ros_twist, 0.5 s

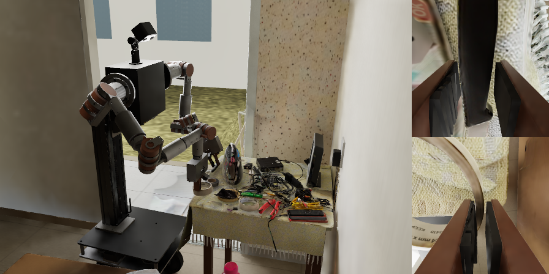R 391 -275 81, -1 -1 -100, -2 -100 1, 6. L 353 105 30, 45 -9 -89, -89 -1 -45, 24. Camera 933 -1683 876, -32 88 -34, 94 34 0

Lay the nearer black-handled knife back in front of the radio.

right_twist: {linear: {x: 0.000, y: 0.000, z: 0.000}, angular: {x: 0.00, y: 0.00, z: 0.00}}
right_gripper: {position: 0.000}
left_twist: {linear: {x: -0.001, y: -0.001, z: -0.010}, angular: {x: 0.00, y: 0.00, z: 0.00}}
left_gripper: {position: 0.017}
